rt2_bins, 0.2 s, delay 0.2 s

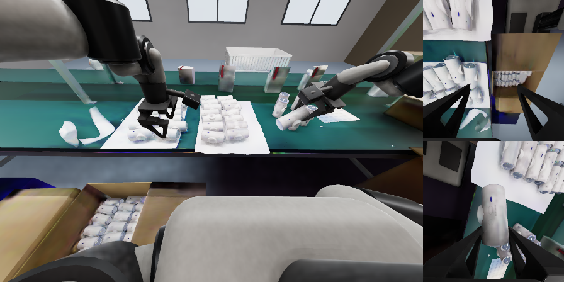R 433 -269 153, 25 22 -94, 89 33 32, 48. L 355 200 153, 3 1 -100, -100 1 -3, 89. Base. Camera 62 61 390, 69 -1 -72, 0 -100 2

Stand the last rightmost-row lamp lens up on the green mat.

0 133 112 131 108 115 145 241 128 128 128 128 128 128 2 128 128 128
